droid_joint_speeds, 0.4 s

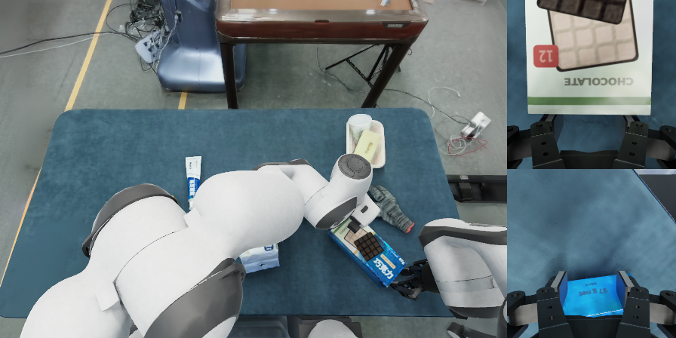R joints -14 4 -40 -165 29 152 15, 170 -466 35, 2 29 -96, -62 75 22, 46. L joints -39 42 -18 -103 2 146 42, 349 -313 35, -12 -15 -98, -64 77 -4, 50. Camera 164 -47 875, 40 -1 -92, -3 -100 0

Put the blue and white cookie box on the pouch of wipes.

[0.03, -0.02, 0.03, -0.01, 0.01, 0.00, 0.05, 0.46, -0.03, 0.00, 0.00, 0.00, 0.01, 0.00, -0.03, 0.41]
